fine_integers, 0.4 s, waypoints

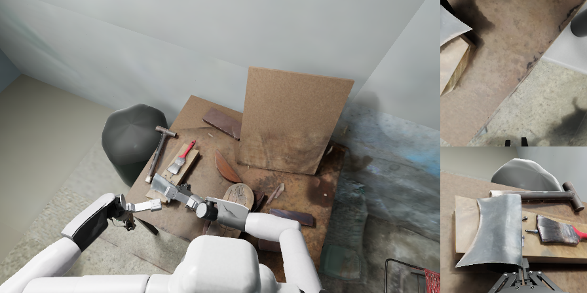R 442 229 73, 57 60 -57, 82 -43 37, 2. L 258 398 96, 0 0 -100, -94 -34 0, 15. Camera 18 25 1260, 49 1 -87, 7 -100 2
44249,22860,7302,-21254,-15862,-13700,172,25756,39815,9638,-25698,18035,47,1508

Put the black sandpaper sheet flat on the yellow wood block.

44159,22905,7143,-21157,-15980,-13760,1371,25736,39811,9617,-25693,18037,43,1537
